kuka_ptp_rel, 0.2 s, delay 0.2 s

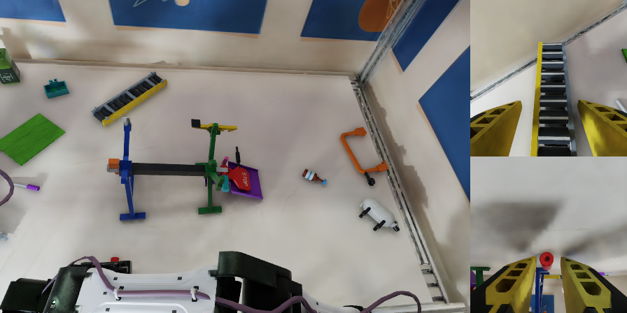R joints 82 137 111 -58 30 -99, 155 159 14, 49 1 -87, 0 100 0, 33. L joints 20 80 24 6 -24 -24, 267 479 31, 41 59 -70, 82 -58 -1, 78. Camera -1 -2 699, 53 -14 -84, -8 -99 12

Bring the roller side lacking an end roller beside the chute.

R: PTP_REL {A1 0.00, A2 0.00, A3 0.00, A4 -0.09, A5 0.00, A6 0.00}
R: GRIP(33.3)
L: PTP_REL {A1 0.59, A2 1.81, A3 0.25, A4 1.34, A5 0.27, A6 0.26}
L: GRIP(78.0)
